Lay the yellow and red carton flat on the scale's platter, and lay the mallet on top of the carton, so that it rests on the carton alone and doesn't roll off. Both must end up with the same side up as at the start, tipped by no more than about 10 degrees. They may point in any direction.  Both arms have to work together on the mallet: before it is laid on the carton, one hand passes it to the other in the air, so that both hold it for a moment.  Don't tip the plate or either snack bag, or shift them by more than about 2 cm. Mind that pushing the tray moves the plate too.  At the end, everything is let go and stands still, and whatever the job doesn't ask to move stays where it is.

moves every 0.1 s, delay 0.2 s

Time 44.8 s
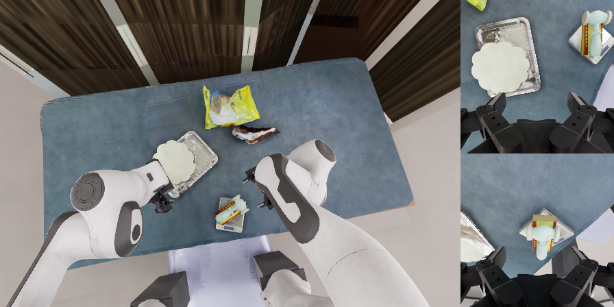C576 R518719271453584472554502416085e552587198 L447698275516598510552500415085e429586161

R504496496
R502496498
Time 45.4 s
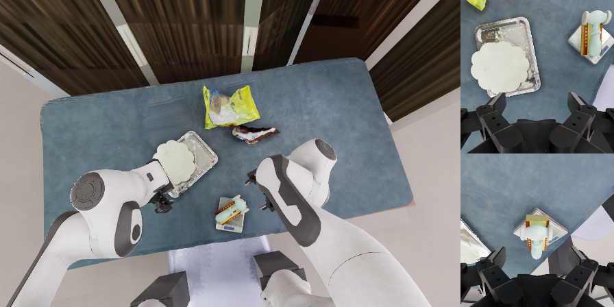C576 R519718270454584471553500415085e552587197 L447698275516598510552500415085e429586161

hold
hold
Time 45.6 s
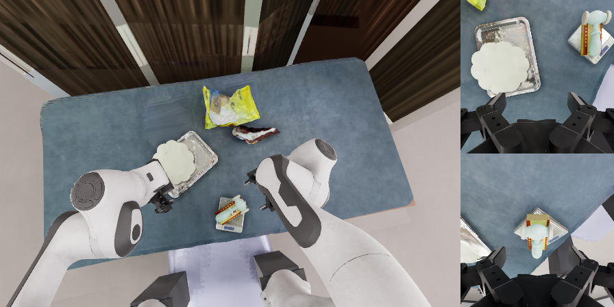C576 R519717269454584471554500416085e552587197 L447698275516598510552500415085e429586161

hold
hold
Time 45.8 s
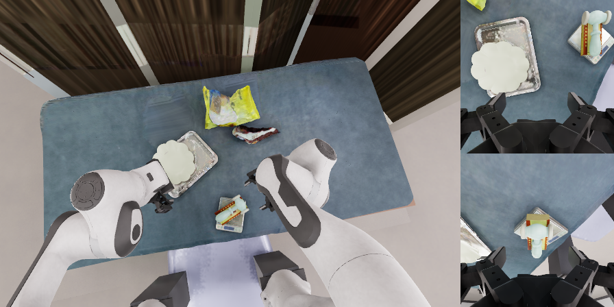C576 R519718269454584470554500416085e552587197 L447698275516598510552500415085e429586161

hold
hold
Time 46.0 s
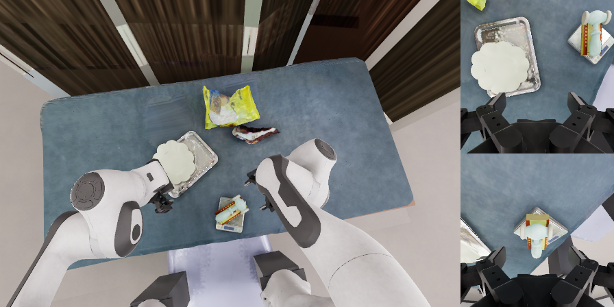C576 R519718269454584470554500416085e552587197 L447698275516598510552500415085e429586161

hold
hold
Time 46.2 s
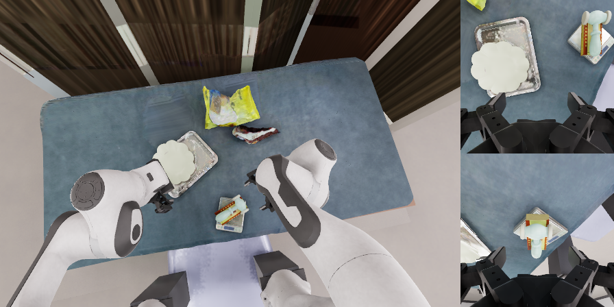C576 R519718269454584470554500416085e552587197 L447698275516598510552500415085e429586161

hold
hold
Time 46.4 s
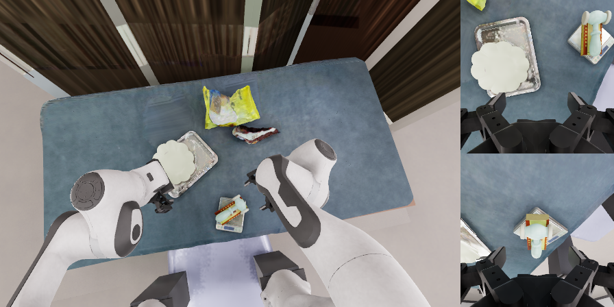C576 R519718269454584470554500416085e552587197 L447698275516598510552500415085e429586161

hold
hold
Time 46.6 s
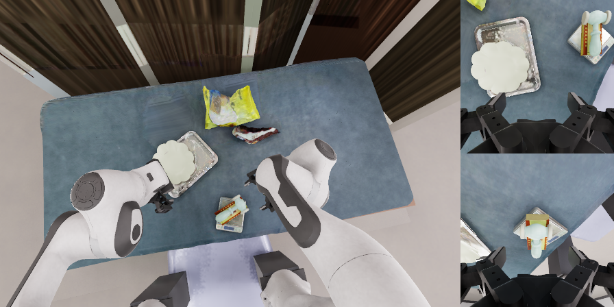C576 R519718269454584470554500416085e552587197 L447698275516598510552500415085e429586161

hold
hold
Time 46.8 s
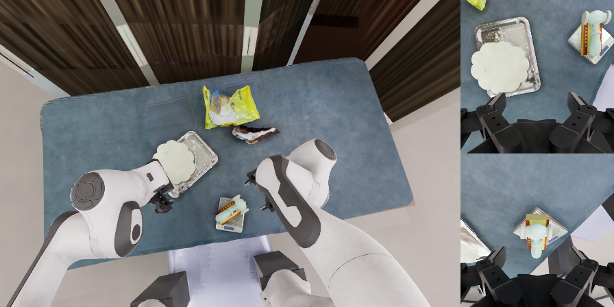C576 R519718269454584470554500416085e552587197 L447698275516598510552500415085e429586161

done
